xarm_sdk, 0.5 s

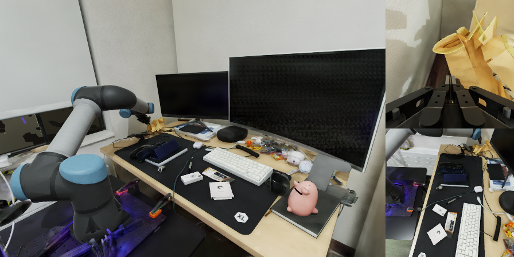R 781 509 44, 49 -10 -87, 5 -99 14, 1. Camera -249 -547 506, 80 50 -34, 51 -86 -6
arm.set_servo_cartesian([781.2, 509.3, 43.6, 170.9, -28.6, 7.5])
arm.set_gripper_position(12)

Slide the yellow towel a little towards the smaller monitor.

arm.set_servo_cartesian([783.5, 504.2, 43.4, 170.3, -28.9, 7.8])
arm.set_gripper_position(0)
